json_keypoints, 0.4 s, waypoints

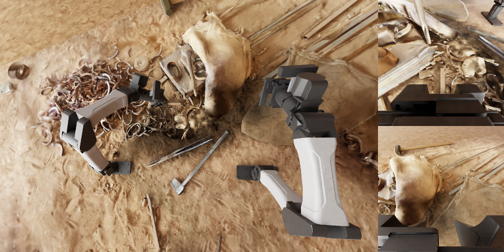R 329 -382 209, 73 1 -69, 2 -100 1, 74. L 371 101 1, -2 -76 -65, -100 1 2, 20. Camera 119 -126 794, 15 11 -98, 2 -99 -11
{"right": {"points": [242.2, -383.8, 291.5, 328.4, -335.5, 208.8, 330.6, -429.3, 209.5]}, "left": {"points": [374.0, 191.9, 78.8, 351.5, 101.1, 1.0, 391.2, 100.6, 0.3]}}

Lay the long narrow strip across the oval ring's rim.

{"right": {"points": [242.3, -383.8, 291.5, 328.4, -335.5, 208.6, 330.6, -429.3, 209.3]}, "left": {"points": [374.3, 193.0, 77.2, 360.4, 102.6, -1.2, 380.4, 102.3, -1.8]}}
